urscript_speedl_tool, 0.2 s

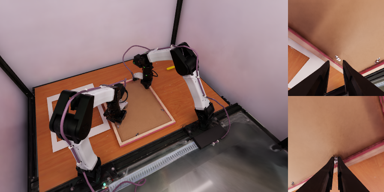R 18 759 732, -1 100 0, 21 0 98, 7. L -147 736 445, -1 100 0, 94 1 -35, 29. Camera 782, 0 76 65, 100 0 0

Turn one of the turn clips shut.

speedl(in_tool([0.000, 0.000, 0.000, 0.00, 0.00, 0.00]), a=5) # right
rq_move(255) # right
speedl(in_tool([0.009, 0.001, 0.026, -0.01, 0.01, 0.22]), a=5) # left
rq_move(168) # left
